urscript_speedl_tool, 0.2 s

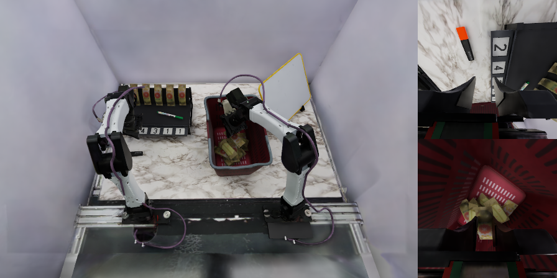R 108 852 526, -30 93 23, 81 12 57, 31. L -331 832 517, -25 97 5, 5 -4 100, 45. Camera 957, 0 87 50, 100 0 0

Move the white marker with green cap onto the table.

speedl(in_tool([0.047, -0.055, -0.060, -0.05, 0.17, 1.22]), a=5) # right
rq_move(180) # right
speedl(in_tool([-0.158, 0.233, -0.075, -0.06, -0.09, 0.41]), a=5) # left
rq_move(144) # left
